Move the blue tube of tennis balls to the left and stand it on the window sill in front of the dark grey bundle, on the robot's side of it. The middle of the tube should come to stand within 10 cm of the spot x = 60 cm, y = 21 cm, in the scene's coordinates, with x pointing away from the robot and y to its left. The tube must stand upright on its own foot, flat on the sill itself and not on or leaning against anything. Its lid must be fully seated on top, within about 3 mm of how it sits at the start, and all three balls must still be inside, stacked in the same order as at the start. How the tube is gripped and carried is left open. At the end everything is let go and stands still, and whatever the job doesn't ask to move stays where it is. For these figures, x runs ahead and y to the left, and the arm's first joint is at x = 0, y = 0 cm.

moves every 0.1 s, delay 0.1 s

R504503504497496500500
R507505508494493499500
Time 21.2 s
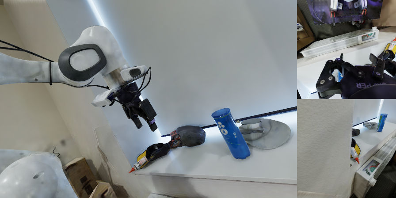C500 R487526373499598519447483583088e382445305

R516510515487485498500
R525514521481480497500
R533517527476474497500
R539520531474471498500
R543522533472470498500
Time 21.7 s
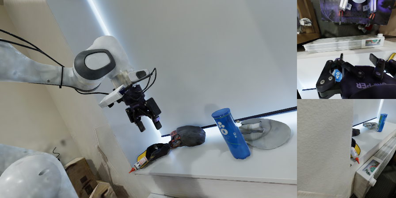C500 R490530378500600503432498573088e391439311

R545522534472469498500
R545522535472469498500
R545522536472469499500
R544521535472469499500
R543520534472470499500
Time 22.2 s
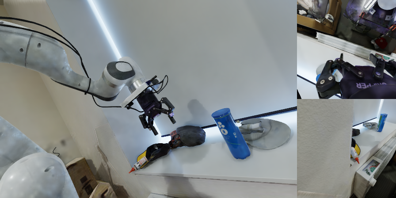C500 R502538389510595470410521539088e414430331

R542519533471470499500
R542518533471471499500
R542517533471471498500
R542517533472471498500
R542517532472471498500
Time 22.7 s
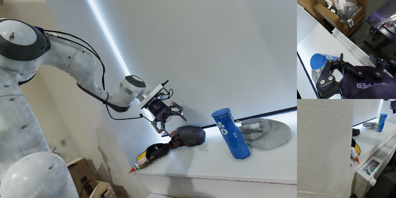C500 R515547400529580447405530493088e432433352

R542517532472471498500
R543517531471471498500
R543517531471471497500
R543517530472472497500
R543517529472472497500
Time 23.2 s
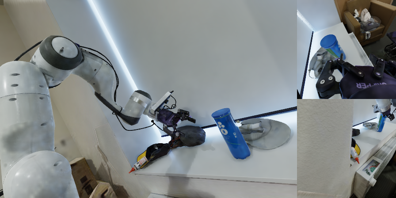C500 R529555410554559440417523449088e444441368

R543516525473473497500
R543514520474475497500
R537510512479480497500
R531505506483484497500
R521499504489490498500
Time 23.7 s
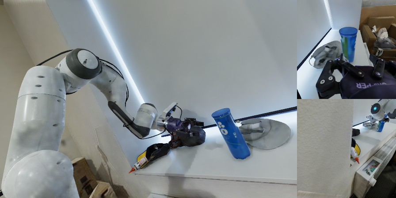C500 R542563416574540446439505421088e450450379

R513495504494494498500
R508493505497497499500
R505493505
R505493504
R505494503
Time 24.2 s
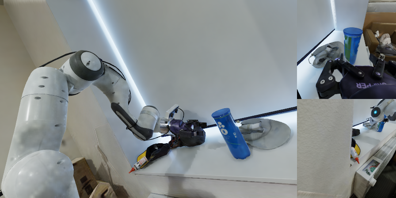C500 R545564417577536448444500417088e452452380

R505495502
R503496501
R501498501
hold
hold
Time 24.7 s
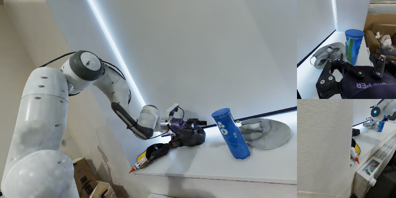C500 R546562417578535448445500416088e451452380

hold
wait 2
R508503494
R516506489500502500500
R528511481500504500500
R537517477501505500500
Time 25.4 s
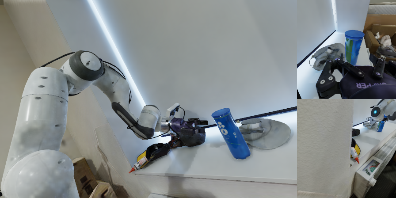C500 R548562416578534447444499417088e452453381

R541521477501505501500
R541524479502504502500
R535522484502503502500
R529520489502502502500
R522516494502502502500
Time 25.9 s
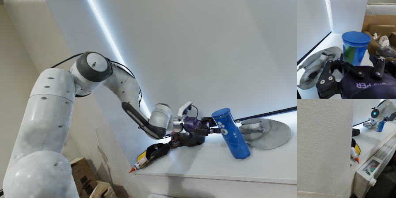C500 R561566406575532442439499421088e458457381

R517514497
R511512500
R507510501
R504509502502499502500
R503508502502499502500
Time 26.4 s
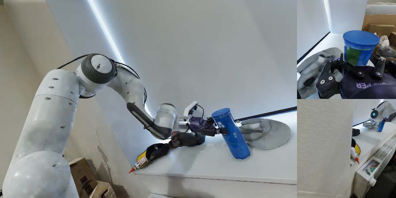C500 R565568404574532440437499422088e461460382

R503507502502499502500
R503507502503499502500
R503506502
R503504501
R501502500501500500460
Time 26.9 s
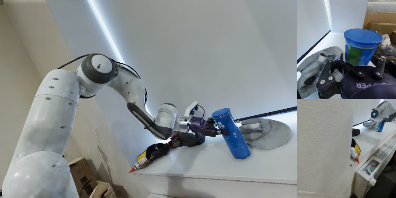C500 R566570404574534442438500421088e462460382

R500501501500500500460
R499501501500500500460
R498500501500500500460
R498500501500500500460
R499500501500500500460
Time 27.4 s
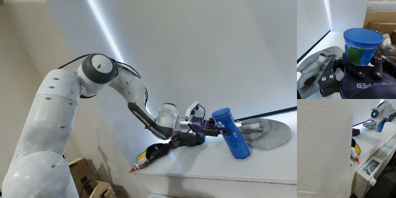C500 R567570404574535442438500421076e462460381

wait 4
R499496500
R499492500
R499483500
R499474499
R499470497
R499468495
R498473493
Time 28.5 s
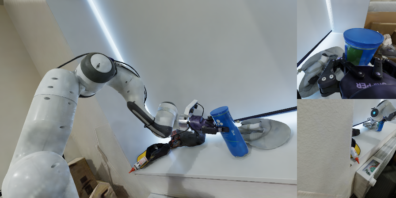C500 R567567406574535443439500421076e461459381

R496480492
R495486491
R494489490
R494489490
R494490491
